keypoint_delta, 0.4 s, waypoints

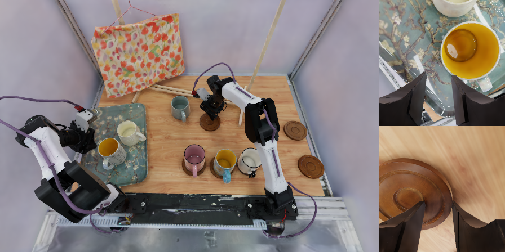R 113 836 560, -26 96 13, 52 3 85, 38. L -406 685 334, 31 79 52, 83 5 -56, 36. Camera 856, -1 86 51, 100 2 0

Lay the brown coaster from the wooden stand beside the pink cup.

R497500502520500538480497473 L500499499505500496498501501
